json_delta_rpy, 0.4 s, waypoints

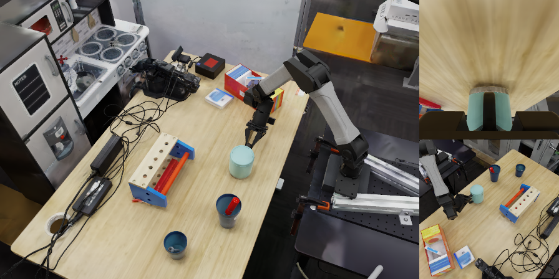R 366 -31 85, 8 63 -77, -100 8 -4, 15. Camera 170 835 1178, 24 -59 -77, -93 -37 -1

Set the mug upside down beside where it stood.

{"arm": {"position": {"x": -7.1, "y": 6.7, "z": -8.3}, "rotation": {"roll": 0.7, "pitch": 2.0, "yaw": 0.9}, "grip": 0.00}}
